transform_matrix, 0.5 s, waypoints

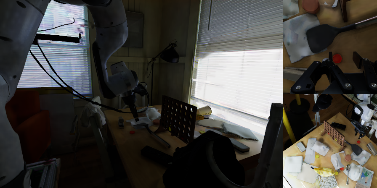R 500 349 110, 36 8 -93, -20 -97 -16, 51. Camera 182 -374 431, 43 88 -22, 90 -43 2
matrix: 0.910 -0.204 0.360 0.500 -0.247 -0.966 0.077 0.349 0.332 -0.159 -0.930 0.110; gripper: 0.051

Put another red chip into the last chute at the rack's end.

matrix: 0.944 0.330 0.022 0.480 0.330 -0.944 0.010 0.367 0.024 -0.002 -1.000 0.044
